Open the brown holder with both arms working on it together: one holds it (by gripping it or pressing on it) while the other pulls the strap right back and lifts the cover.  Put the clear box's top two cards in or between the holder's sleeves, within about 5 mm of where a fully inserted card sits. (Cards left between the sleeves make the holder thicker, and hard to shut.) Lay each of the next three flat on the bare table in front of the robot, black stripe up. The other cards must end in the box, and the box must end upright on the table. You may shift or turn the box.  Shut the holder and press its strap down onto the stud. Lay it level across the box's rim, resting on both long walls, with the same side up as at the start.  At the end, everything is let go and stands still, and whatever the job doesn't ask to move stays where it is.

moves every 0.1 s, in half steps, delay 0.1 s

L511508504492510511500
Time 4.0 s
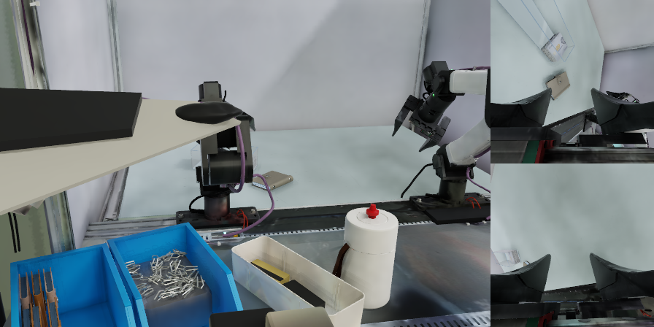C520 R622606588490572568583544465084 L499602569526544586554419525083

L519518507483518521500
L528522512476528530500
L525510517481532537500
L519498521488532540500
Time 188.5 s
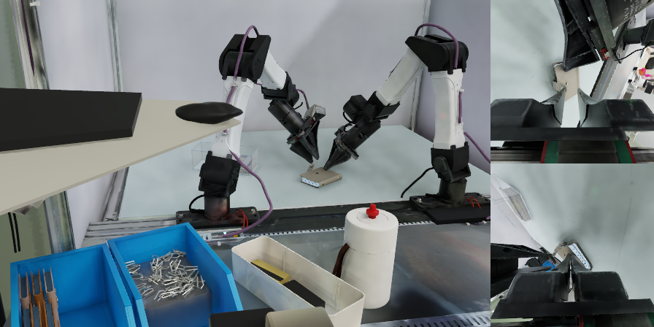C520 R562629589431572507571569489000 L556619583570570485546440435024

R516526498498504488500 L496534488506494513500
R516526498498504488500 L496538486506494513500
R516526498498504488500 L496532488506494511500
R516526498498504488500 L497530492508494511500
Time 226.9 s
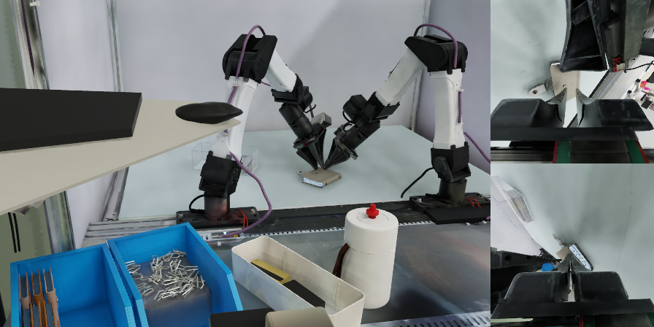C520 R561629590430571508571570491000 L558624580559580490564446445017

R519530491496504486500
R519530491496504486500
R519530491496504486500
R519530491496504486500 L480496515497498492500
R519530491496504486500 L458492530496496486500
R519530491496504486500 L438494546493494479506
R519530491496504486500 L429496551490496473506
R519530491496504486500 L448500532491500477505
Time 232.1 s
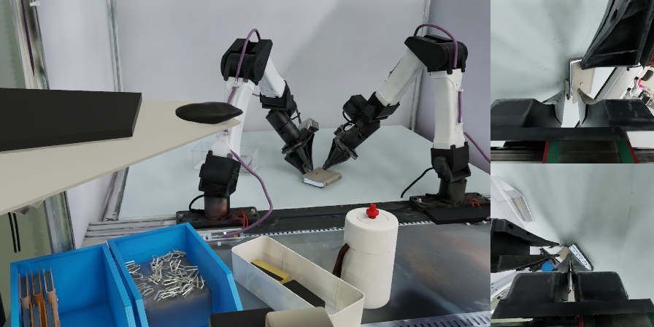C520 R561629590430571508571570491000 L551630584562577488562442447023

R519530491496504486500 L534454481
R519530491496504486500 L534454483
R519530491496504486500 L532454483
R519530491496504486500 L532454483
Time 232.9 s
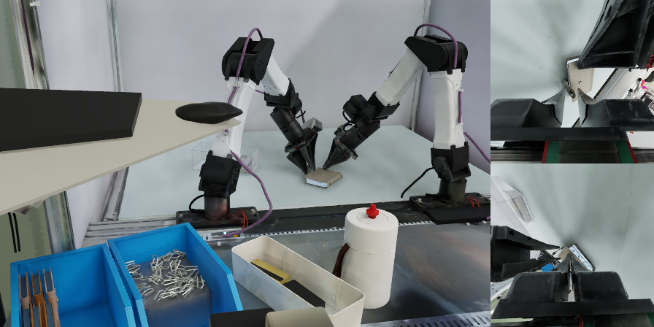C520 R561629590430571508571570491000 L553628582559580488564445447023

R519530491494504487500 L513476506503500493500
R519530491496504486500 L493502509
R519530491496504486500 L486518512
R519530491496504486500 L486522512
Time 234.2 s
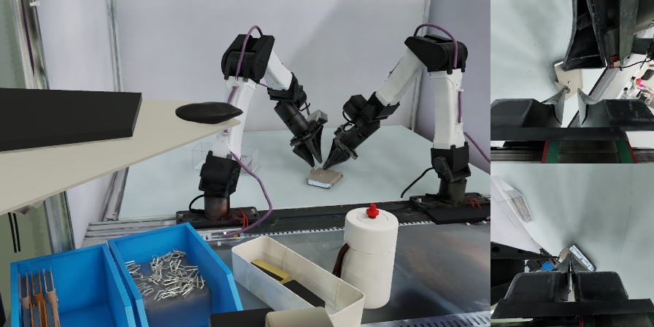C520 R561629590430571508571570491000 L556623582562577488561442446023

R519530491494504487500 L497504496
R519530491494504487500 L497502496
R519530491494504487500
R519530491496504486500
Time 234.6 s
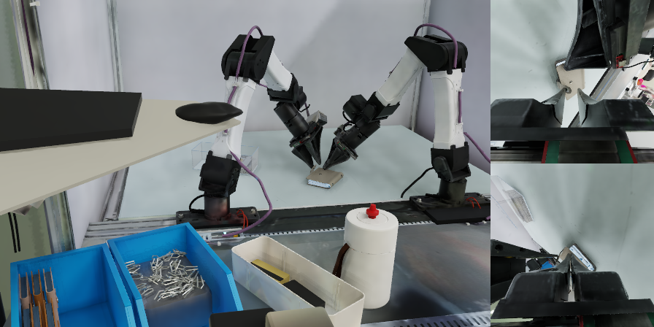C520 R561629590430571508571570491000 L556624582561578488562443446023

R519530491496504486500
R519530491494504487500 L504498497498494500500
R519530491494504487500 L510496497500490500500
R519530491494504487500 L514494496500486502500
R519530491496504486500 L516486498502482502500
R519530491496504486500 L520480497504480501500
R519530491496504486500 L523478493506480501500
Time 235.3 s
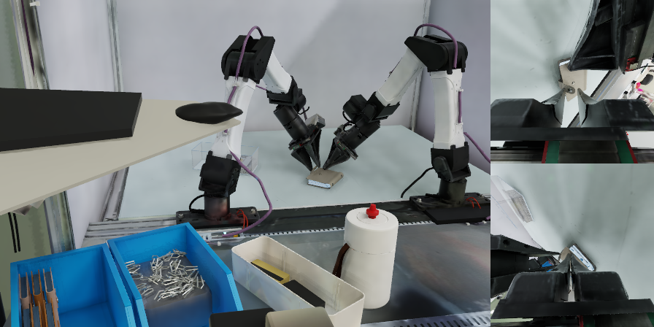C520 R561629590430571508571570491000 L555626582560579491566444450023

R519530491494504487500 L527478492504480499500
R519530491494504487500 L531478489504482497500
R519530491496504486500 L534478487501486496500
R519530491496504486500 L536478485501492494500
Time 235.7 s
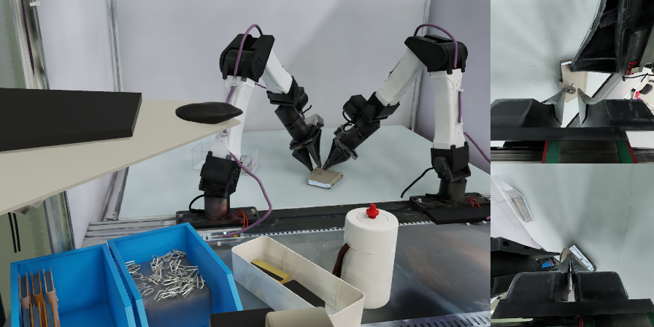C520 R561629590430571508571570491000 L556626582558582498572448455023

R519530491496504486500 L534478485501496494500
R519530491494504487500 L530476487501498492500
R519530491494504487500 L530476487501500490500
R519530491494504487500 L530476487501500490500
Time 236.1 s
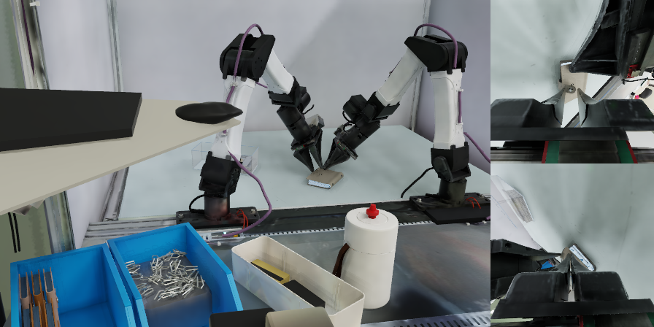C520 R561629590430571508571570491000 L556626582556583500575449457023

R519530491496504486500 L530476487501502490500
R519530491496504486500 L530476487501502490500
R519530491496504486500 L529476488501502490500
R519530491494504487500 L529478488500502488500
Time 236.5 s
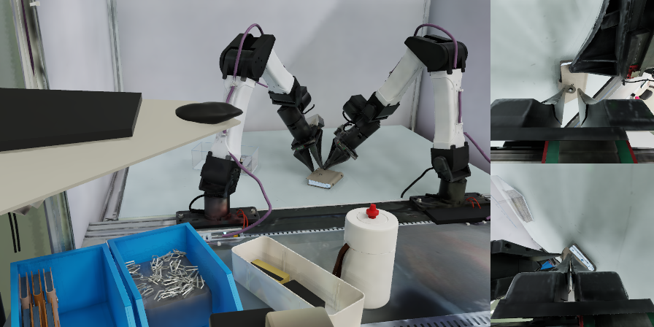C520 R561629590430571508571570491000 L556626581556583501575450457023

R519530491494504487500 L523480491498504488500
R519530491494504487500 L513486494497502492500
R519530491494504487500 L506494499497502494500
R519528491494504487500 L504494499
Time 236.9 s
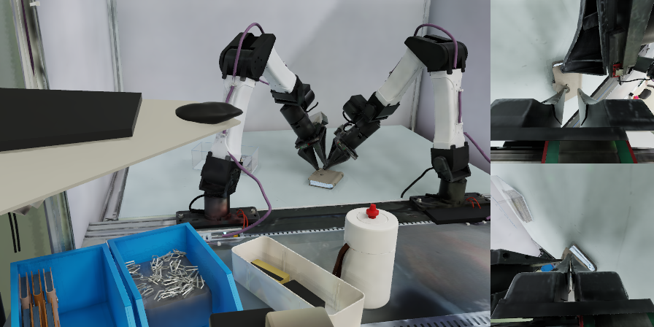C520 R561629590431571508571570491000 L559624580558581502574448457023

R519528491496504486500 L504494499
R517528491496504486500 L504494499
R517528491496504486500 L504494499
R519528491496504486500 L504496499
R519528493496504486500 L504496499
R519528493496504486500 L502496500
R519528491496504486500 L502496500
R519528491496504486500 L502496500
R517528491496504486500
R519528491496504486500
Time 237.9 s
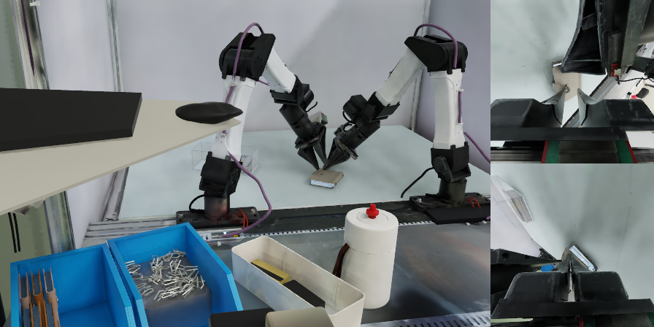C520 R561629590431571508571570491000 L559624580559580501573447457024

R519528491494504487500
R519528493494504487500 L506500497
R519528491494504487500 L507502495
R517528491496504486500 L507508493
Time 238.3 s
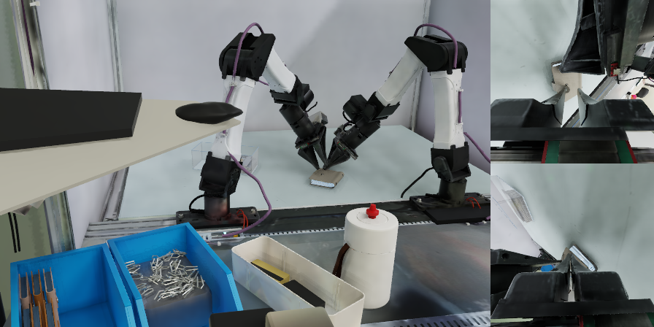C520 R561629590431571508571570491000 L560624580560580501572446457024

R517528493496504486500 L508514489498502502500
R517528493496504486500 L508514489
R517528493496504486500 L508518487497500505500
R517528493496504486500 L504522487497500507500
R517528493496504486500 L496532488498498512500
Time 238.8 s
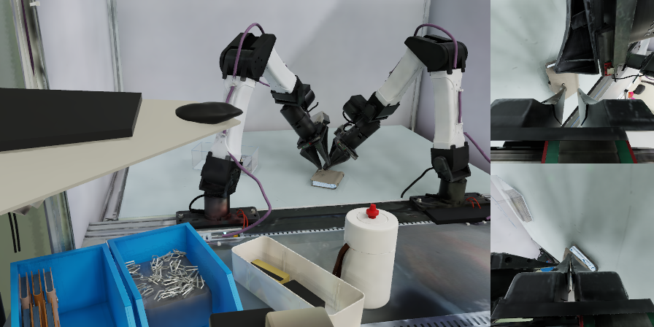C520 R561629590431572508571570491000 L562623578563578498569443457024

R517528493496504486500 L492538489498498516500
R517528493496504486500 L483542496501494520500
R517528493496504486500 L466546517505488523500
R517528493496504486500 L460546528510486525500
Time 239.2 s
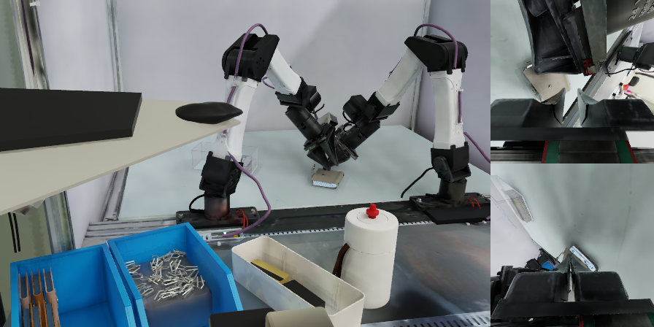C520 R561629590431572508571570491000 L567621573566574490564437456023

R517528493496504486500 L458548528510486527500
R517528493496504486500 L458548528510486529500
R518528495496504486500 L456550529510484529500
R518528495496504486500 L457548526510486529500
